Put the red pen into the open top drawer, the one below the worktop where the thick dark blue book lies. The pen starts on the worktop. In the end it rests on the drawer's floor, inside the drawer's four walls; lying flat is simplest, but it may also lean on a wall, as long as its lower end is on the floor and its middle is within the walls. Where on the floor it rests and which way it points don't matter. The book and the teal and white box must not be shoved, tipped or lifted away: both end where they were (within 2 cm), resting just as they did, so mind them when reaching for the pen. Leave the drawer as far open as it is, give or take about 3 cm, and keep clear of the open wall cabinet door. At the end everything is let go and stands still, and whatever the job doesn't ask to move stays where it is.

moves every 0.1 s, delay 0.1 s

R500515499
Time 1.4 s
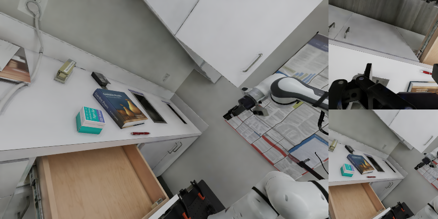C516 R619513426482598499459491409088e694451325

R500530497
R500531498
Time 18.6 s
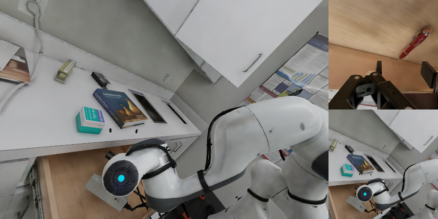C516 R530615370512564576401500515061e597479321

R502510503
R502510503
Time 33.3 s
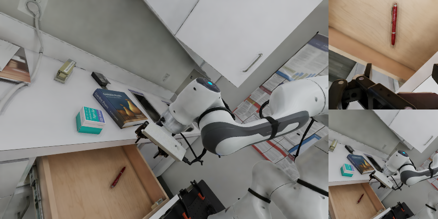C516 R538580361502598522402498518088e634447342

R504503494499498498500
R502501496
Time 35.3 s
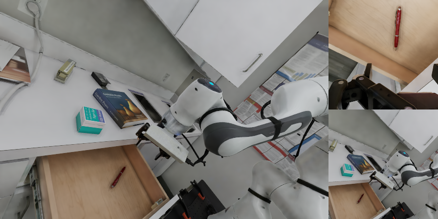C516 R540580359503598521401500516088e634447342

hold
hold
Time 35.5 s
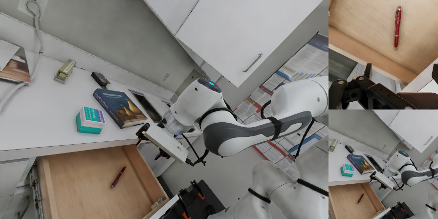C516 R540580359503598521401500516088e634447342

hold
hold
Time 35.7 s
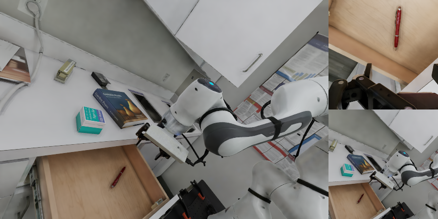C516 R540580359503598521401500516088e634447342

done
